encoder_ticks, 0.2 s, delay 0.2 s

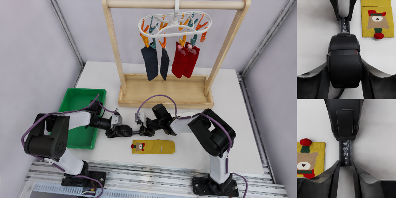R joints 42 114 53 17 -42 -32, 253 59 20, -5 85 -52, 100 6 0, 21. L joints -5 94 38 -23 58 75, 244 159 40, 4 -86 -51, -100 -5 2, 44. Camera -107 -13 889, 56 4 -83, 6 -100 -1
2529,3350,2647,2246,1573,1679,21,1992,3120,2478,1791,2704,2904,44

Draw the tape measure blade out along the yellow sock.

2401,3257,2540,2131,1469,1517,0,1992,3120,2478,1785,2696,2906,0
